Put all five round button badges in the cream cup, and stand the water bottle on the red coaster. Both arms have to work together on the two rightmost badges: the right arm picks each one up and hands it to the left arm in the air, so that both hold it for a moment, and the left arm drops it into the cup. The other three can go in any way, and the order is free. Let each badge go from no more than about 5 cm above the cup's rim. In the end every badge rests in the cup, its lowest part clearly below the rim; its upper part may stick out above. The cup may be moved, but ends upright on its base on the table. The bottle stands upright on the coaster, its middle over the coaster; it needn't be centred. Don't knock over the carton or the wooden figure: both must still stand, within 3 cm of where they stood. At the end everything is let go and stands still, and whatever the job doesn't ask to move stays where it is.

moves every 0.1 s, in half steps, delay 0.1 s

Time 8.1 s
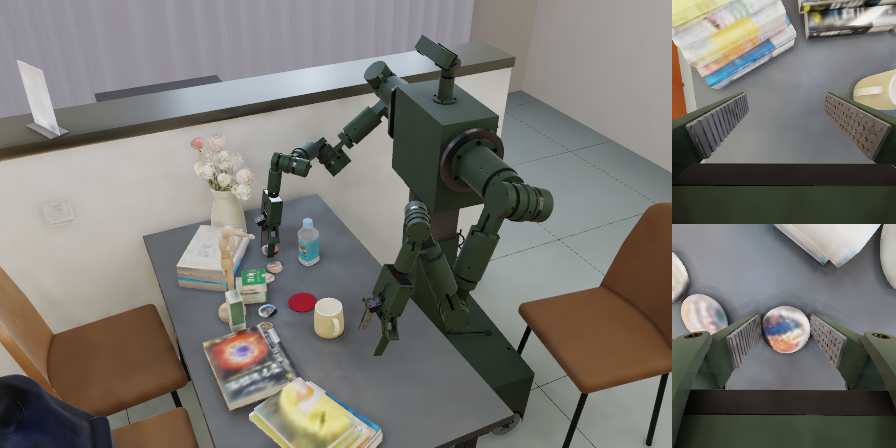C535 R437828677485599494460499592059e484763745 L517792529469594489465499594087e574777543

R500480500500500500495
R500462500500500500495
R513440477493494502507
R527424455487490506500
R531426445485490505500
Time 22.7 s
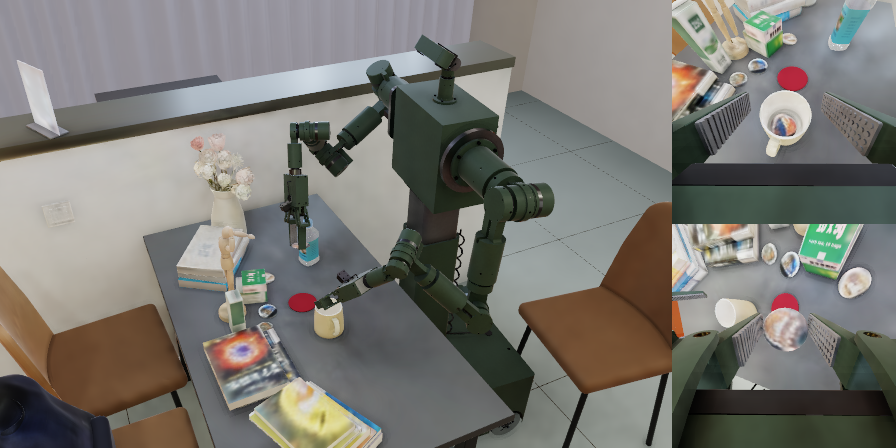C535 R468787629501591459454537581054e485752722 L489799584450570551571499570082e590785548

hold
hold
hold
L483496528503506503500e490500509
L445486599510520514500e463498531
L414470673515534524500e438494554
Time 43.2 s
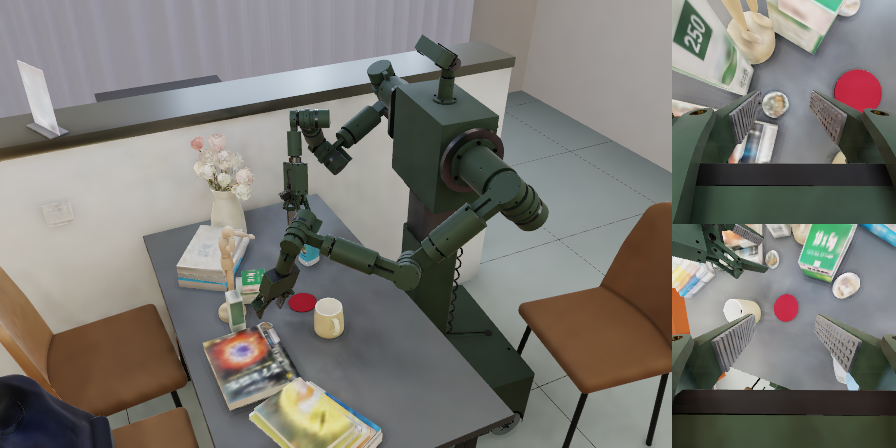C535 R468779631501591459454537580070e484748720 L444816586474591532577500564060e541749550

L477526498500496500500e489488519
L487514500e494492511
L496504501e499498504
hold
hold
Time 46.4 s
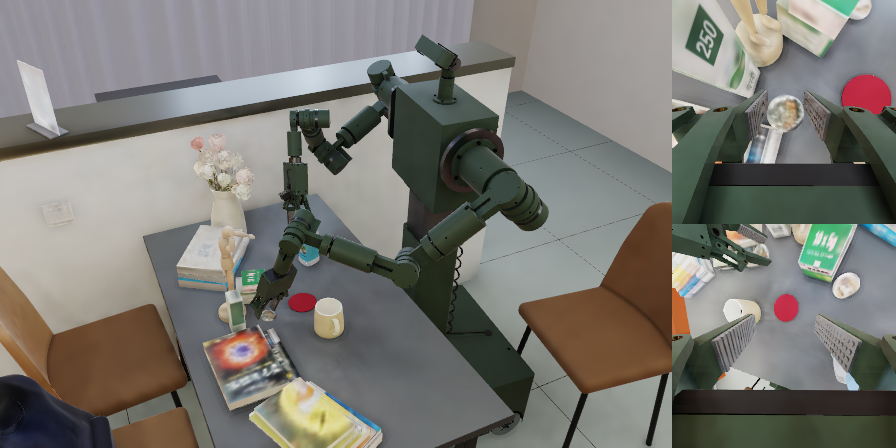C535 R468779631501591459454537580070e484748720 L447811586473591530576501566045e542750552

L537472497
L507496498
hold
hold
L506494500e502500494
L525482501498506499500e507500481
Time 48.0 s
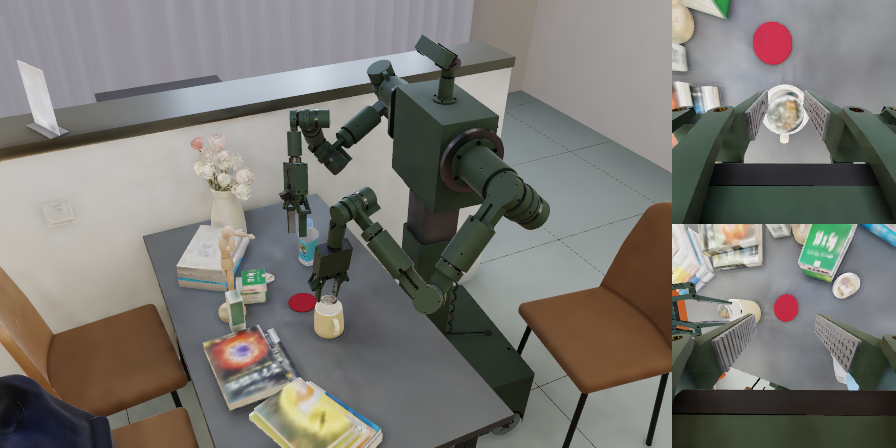C535 R468779631501591459454537580070e484748720 L489800586489596524591500542044e553754531

hold
hold
L500500500500500500532
L500500500500500500532
L500500500500500500524
L500500500500500500506
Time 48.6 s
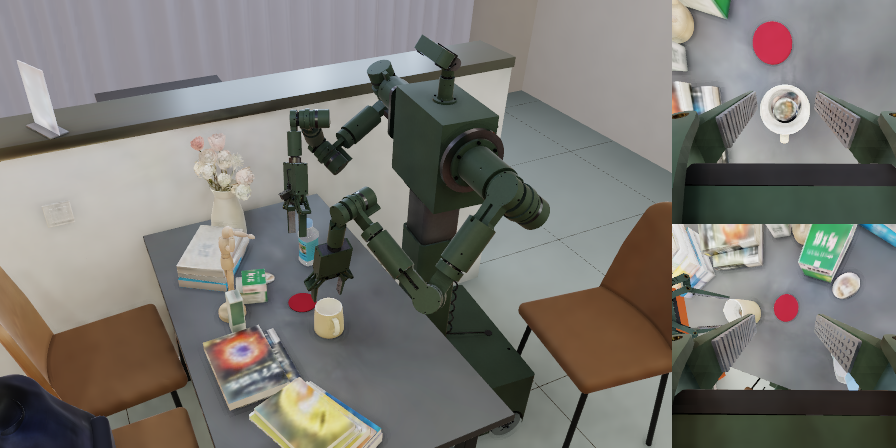C535 R468779631501591459454537580070e484748720 L489800586489596524591500542075e553754531

hold
hold
hold
L518476473
L537452445
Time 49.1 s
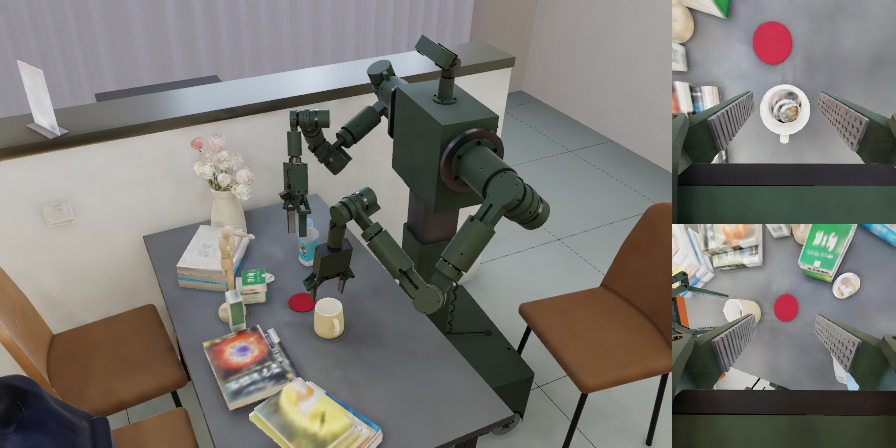C535 R468779631501591459454537580070e484748720 L491798584490597524591500541076e554753529

L538446437
L538446437
L538446437
L538448435
L538448435
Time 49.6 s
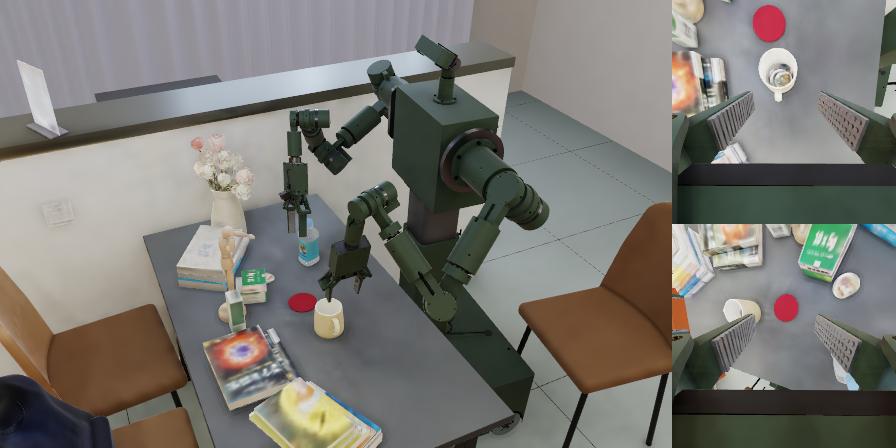C535 R468779631501591459454537580070e484748720 L503783566490596524591499542076e559748518

L538446437
L519470464
L503494492
hold
hold
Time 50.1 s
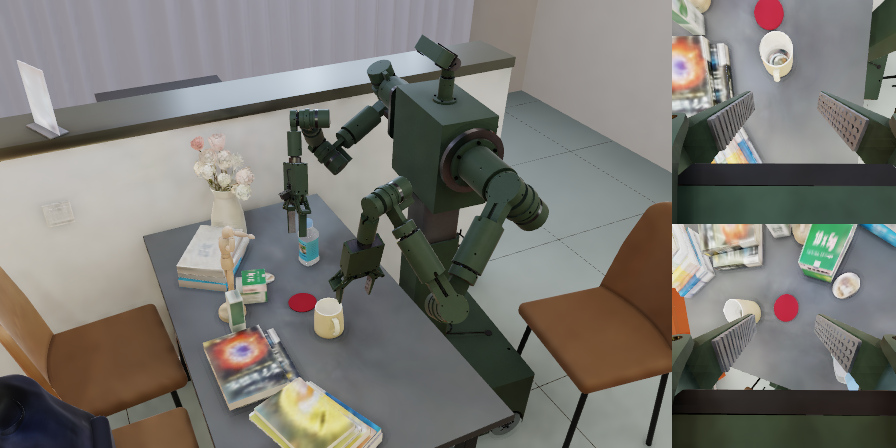C535 R468779631501591459454537580070e484748721 L507776559489596524591500542076e563744513

R496508499501496503500e499500502
R484532492503488510500e493498508
R465560490507478517500e486494516
R448586496511470521500e482492521
R432604505515464524500e480490525
R420612520516464527500e481492529
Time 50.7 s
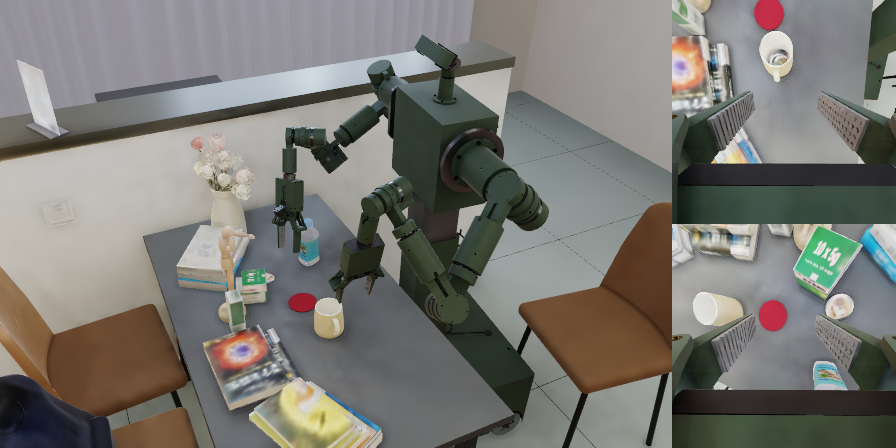C535 R457797629495594465430522568070e481747725 L507776559489596524591500542076e563744513

R414610533516468527500e483494530
R415598540515472523500e484496526
R428574540511480517500e488496521
R456542527507488511500e493500514
R483516511503496503500e499500504
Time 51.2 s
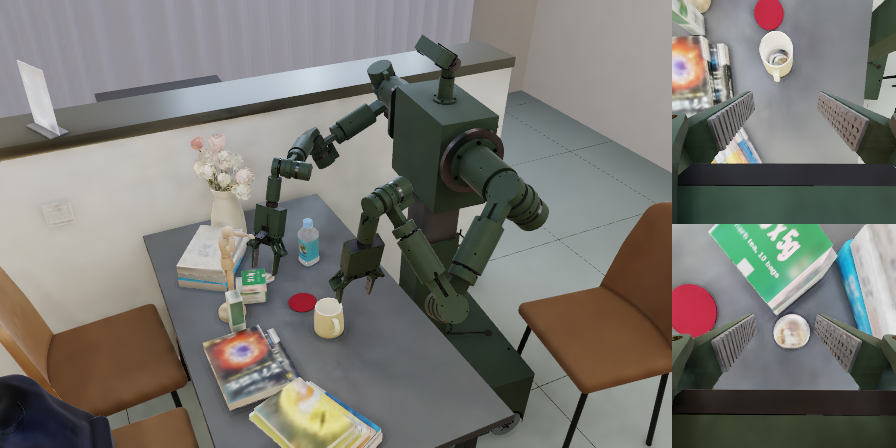C535 R438820637484595473414500550070e477746730 L507776559489596524591500542076e563744513

R497502501
hold
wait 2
R502512501
R503524499
R503526499
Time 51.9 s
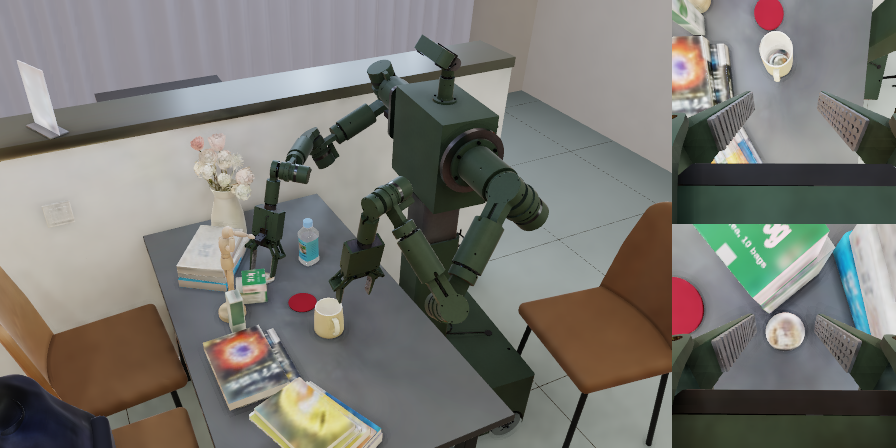C535 R437822637484595473414500551070e477746731 L507776559489596524591500542076e563744513

R502524501
R499522502
R500516500
R500512500
R500508500
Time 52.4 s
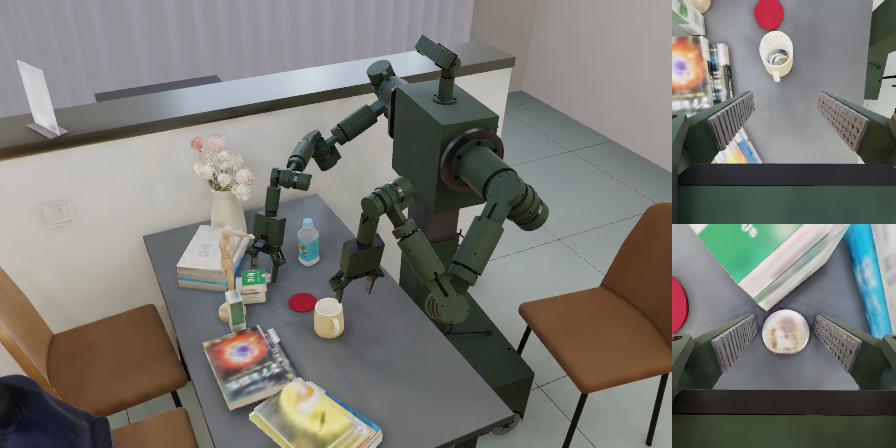C535 R438828637485595473414500551070e479748730 L507776559489596524591500542076e563744513

R500504500
R500502500500500500495
R500500500500500500495
R500498500500500500495
R500498500500500500494e492490504
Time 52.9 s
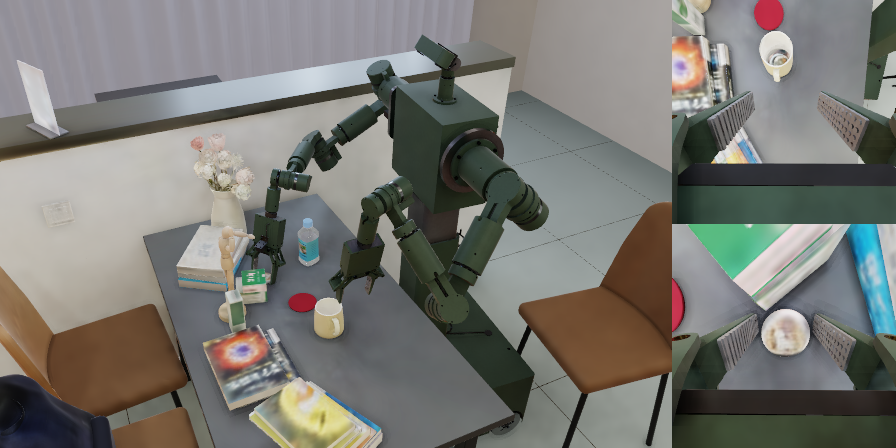C535 R438828637485595473414500551065e479748730 L507776559489596524591500542076e563744513

R500498500500500500494e492490504
R497498501501500503494
R502498501500500500494
R502498501500500500494
R500498500500500500494
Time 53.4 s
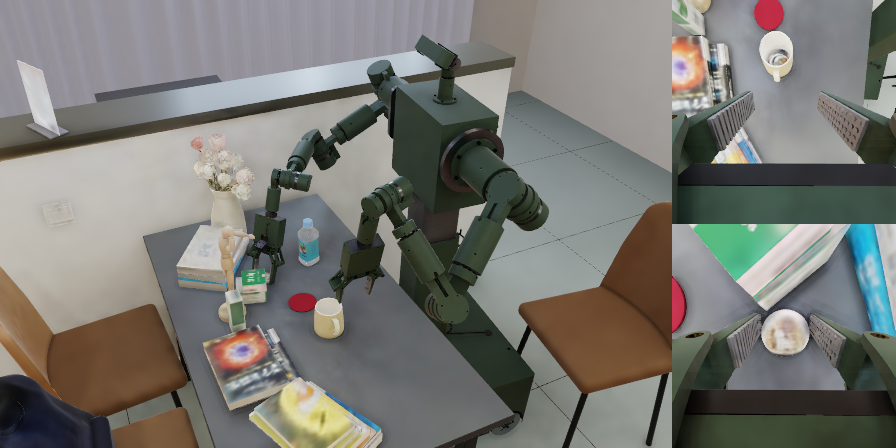C535 R438828637484595473414500550058e478747731 L507776559489596524591500542076e563744513

R500498500500500500495
R501480509500500500507
R503462516
R505444515
R512430515
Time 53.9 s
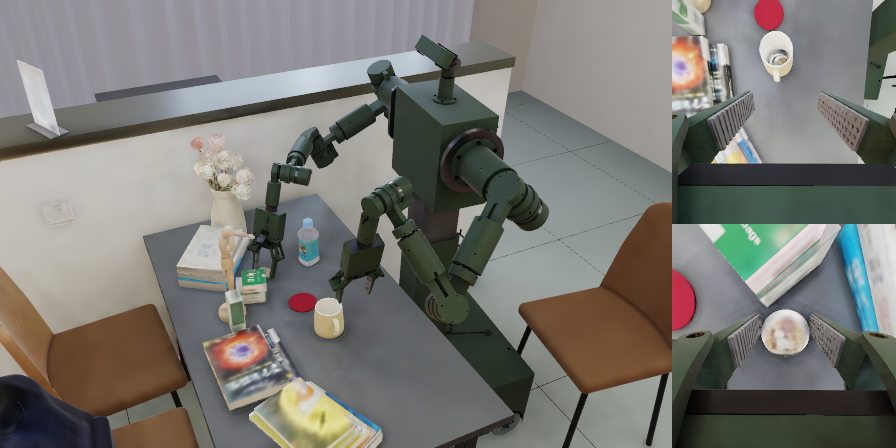C535 R439820640485595473414500550058e476746734 L507776559489596524591500542076e563744513

R519432524
R526438533
R516466521
R503494503e504508501
Re506508496
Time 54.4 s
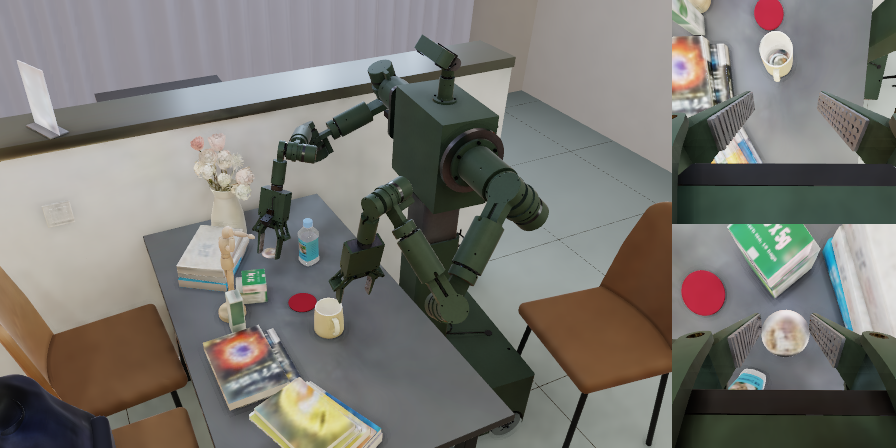C535 R443808645484595473414500551058e473744739 L507776559489596524591500542076e563744513

hold
hold
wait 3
R512498479497494501500e502496488
R546496421492480499500e509488458
R586492357485464499500e520478422
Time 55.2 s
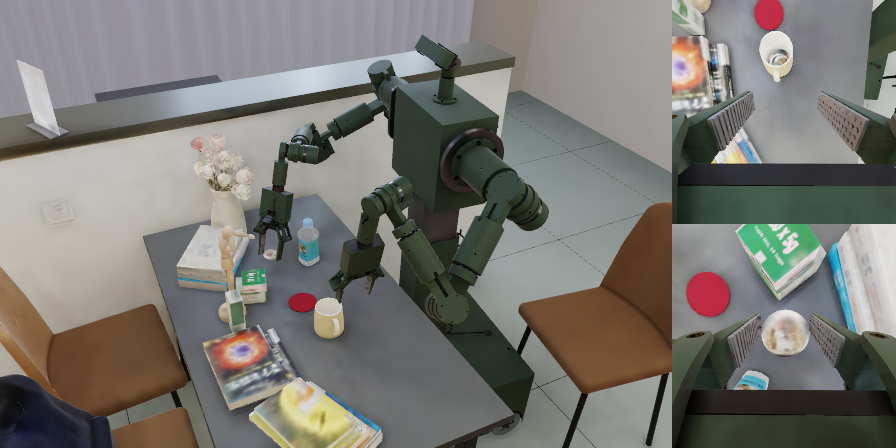C535 R447808637487594469410502544058e475742733 L507776559489596524591500542076e563744513

R620484316480454501500e534468400
R643472305478450503500e547460389
R646464315476452506500e555458395
R629462343478458509500e571480404
R609466380485462505500e568484418
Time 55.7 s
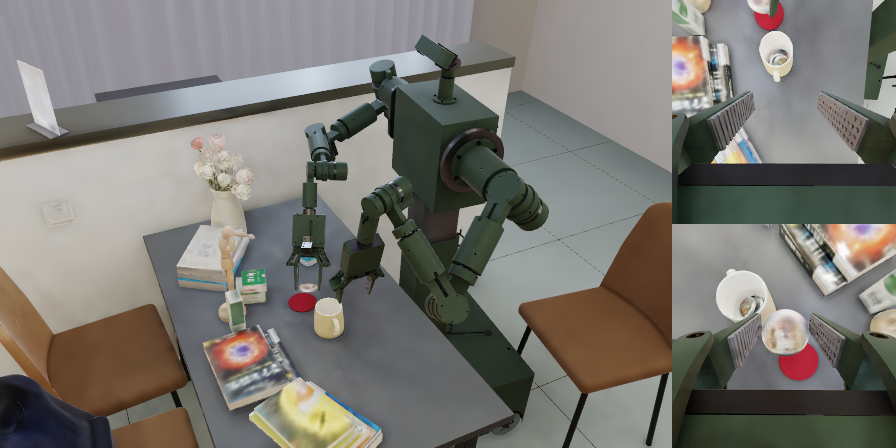C535 R484800587498583444400501505058e483734712 L507776559489596524591500542076e563744513

R562478429496472501500e553482441
R520492473504482495500e535486462
R500498494508486495500e525486471
R497498497508486495500e523488472
R497498497508486495500e523488472
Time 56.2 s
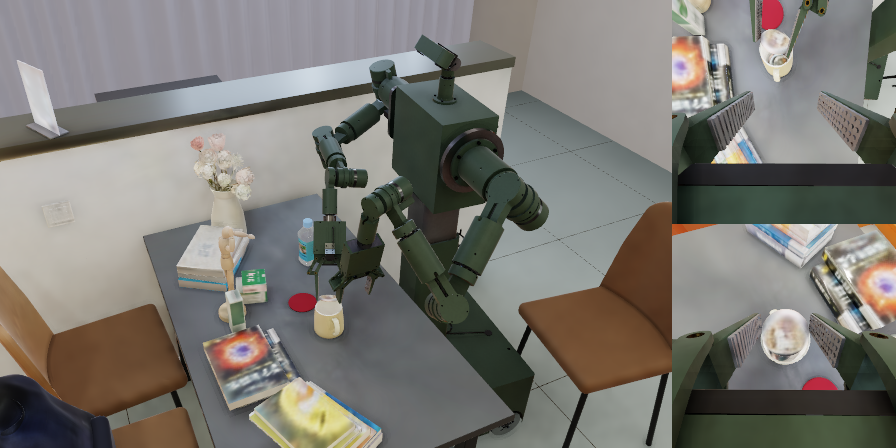C535 R493797579499580439400497498058e488733706 L507776559489596524591500542076e563744513

R497498497508486495500e523488472
R497498497508486495500e523488472
R497498497508486495500e523488472
R497498497508486495500e523488472
R497498497508486495500e523488472
R497498497508486495500e523488472
R497498497508486495500e523488472
R497498497508486495500e523488472
R497498497508486495500e523488472
R497498497508486495500e523488472
R497498497508486495500e523488472
R497498497508486495500e523488472
R497498497508486495500e523488472
R497498497508486495500e523488472
R497498497508486495500e523488472
R497498497508486495500e523488472
R497498497508486495500e523488472
R497498497508486495500e523488472
R497498497508486495500e523488472
R497498497508486495500e523488472
R497498497508486495500e523488472
R497498497508486495500e523488472
R500500500500500500514
R500500500500500500510
R500500500500500500507
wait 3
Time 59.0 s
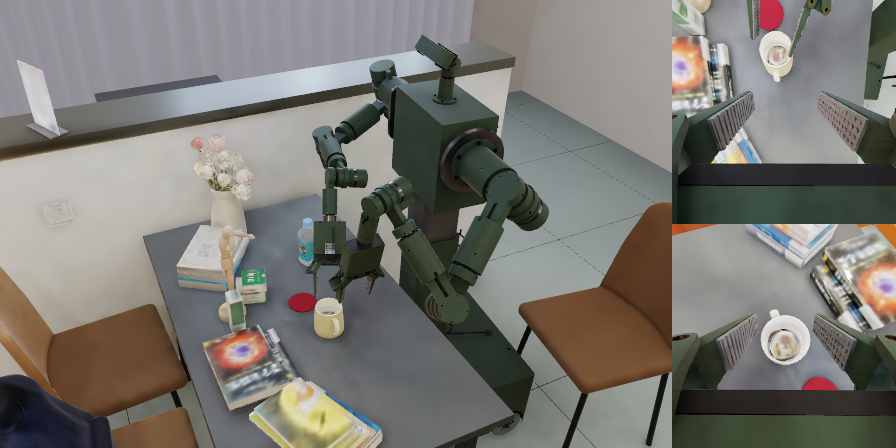C535 R493797579499580439400497498067e488733706 L507776559489596524591500542076e563744513

R500500500500500500495
R500500500500500500495
R500500500500500500495
hold
hold
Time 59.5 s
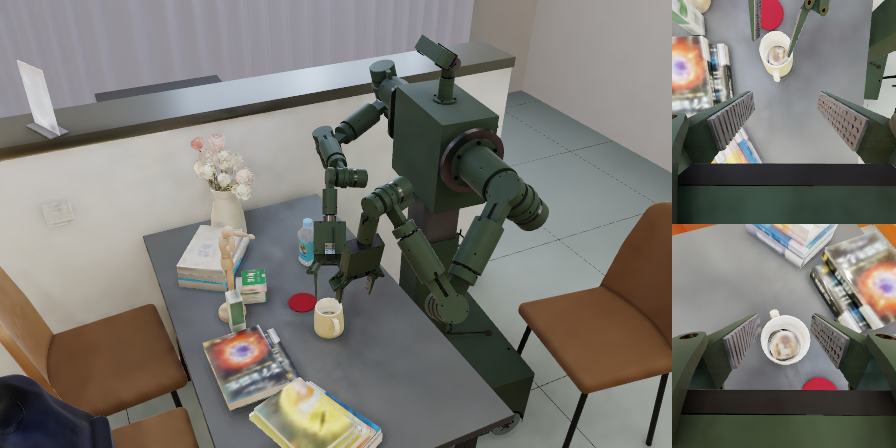C535 R493797579499580439400497498062e488734707 L507776559489596524591500542076e563744513

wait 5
R502500505e499502502
R512500519503500497500e495508507
R523500536507500492500e493516514
R530494551508500490500e490524522
R529486566510502491500e487530531
R520478580509504493500e487536536
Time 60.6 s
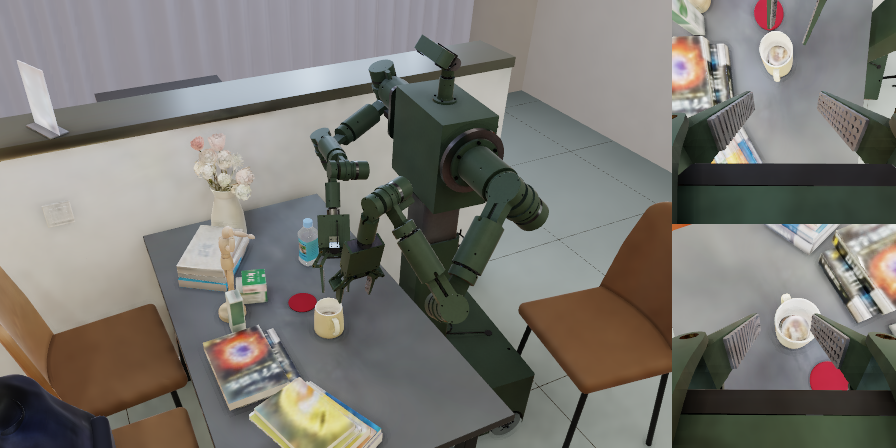C535 R499796591503584445400503498062e486739712 L507776559489596524591500542076e563744513

R510470589506506494500e486542544
R494464598506510496500e489544547
R476458606505514498500e492544550
R461456614503516499500e495546554
R448456620502520501500e499546555
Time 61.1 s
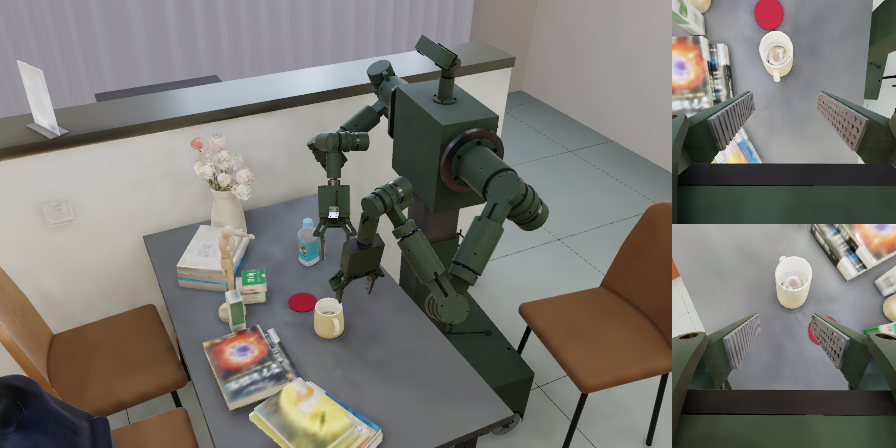C535 R495785620500587450401505509062e483750724 L507776559489596524591500542076e563744513

R441460623501526503500e502542552
R437466622501528504500e503538550
R440474619501528504500e506534547
R448478609499526504500e508530543
R458484593499522504500e506524536
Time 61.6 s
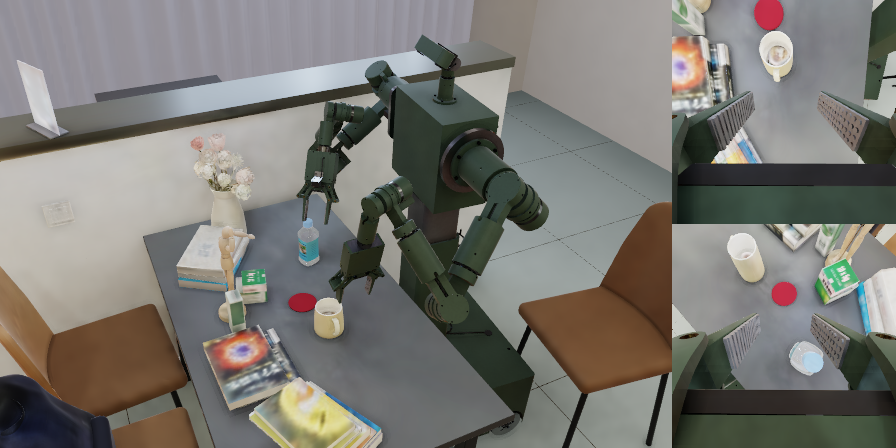C535 R478777653484587453406501534062e484759737 L507776559489596524591500542076e563744513

R468490569499518502500e506516525
R484496539499510502500e503510514
R495498513e502504505
hold
hold
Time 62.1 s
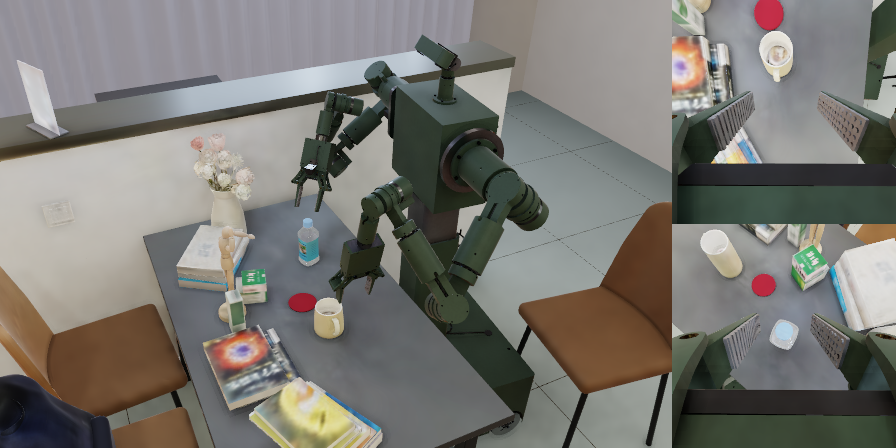C535 R474775663479586455409500542062e485763742 L507776559489596524591500542076e563744513

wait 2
R500512500
R500524500
R500528500
R500518500
R502518501e492498523
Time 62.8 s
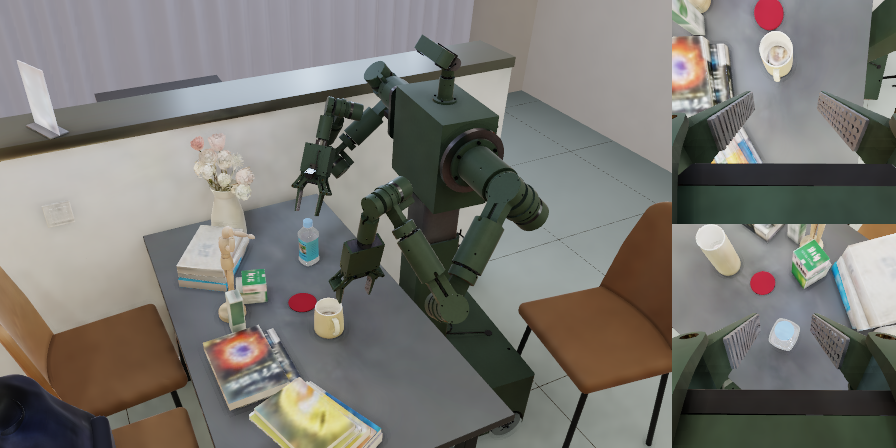C535 R474780663479586454409500542062e487765745 L507776559489596524591500542076e563744513

R502526501e494500530
R499528504
R500516500
R500516500
R500522500501502498500
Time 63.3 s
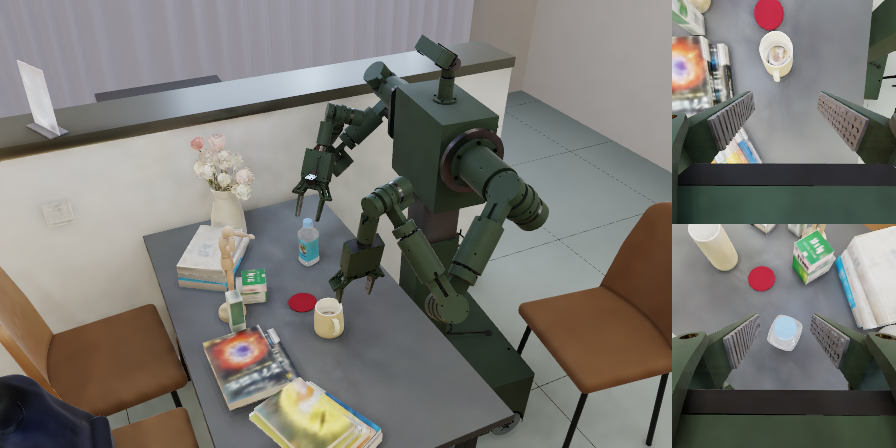C535 R474785662478586454409500542062e487766750 L507776559489596524591500542076e563744513

R502522501e494498521
R500518500e491494524
R497512503
R500508500
R500508500
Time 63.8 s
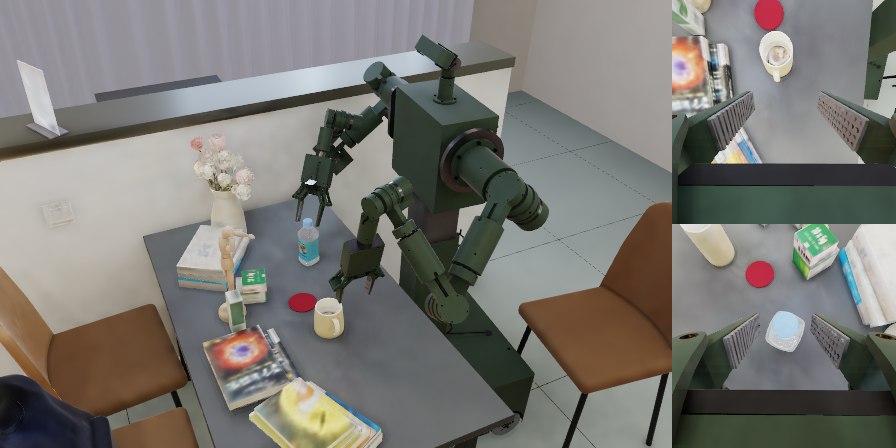C535 R474790662479587455410501543062e486767754 L507776559489596524591500542076e563744513

R500506500500500500494
R500502500500500500494e493494508
R500500500500498500487e494494506
R499500502500500500487
R500500500500500500487
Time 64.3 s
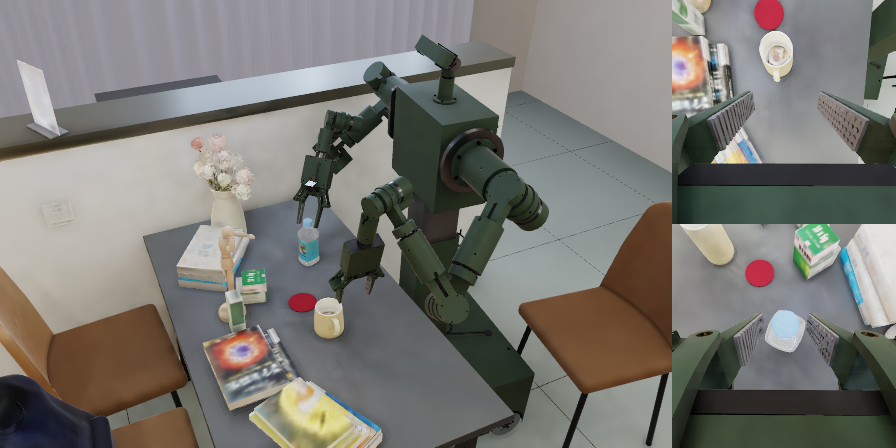C535 R474790663479587455410501543044e486767755 L507776559489596524591500542076e563744513

R500500500500500500487
R500500500500500500487
R500500500500500500487
R500500500500500500489
R500500500500500500494
